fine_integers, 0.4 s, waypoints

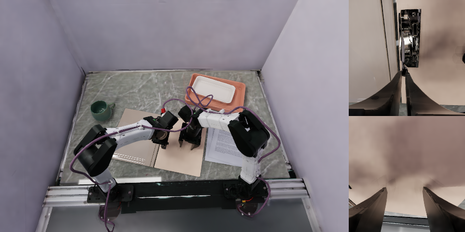R 228 -53 20, 3 15 -99, -24 -96 -15, 55. L 238 77 55, 38 -6 -92, -24 -97 -3, 8. Camera -180 31 957, 53 -2 -85, -3 -100 1
22801,-5300,1979,-29648,3712,-138,5542,23758,7656,5459,30429,-3880,6066,769

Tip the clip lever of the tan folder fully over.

22112,-7112,-325,-30189,3713,92,5633,27839,6535,8469,30033,-3611,6524,184
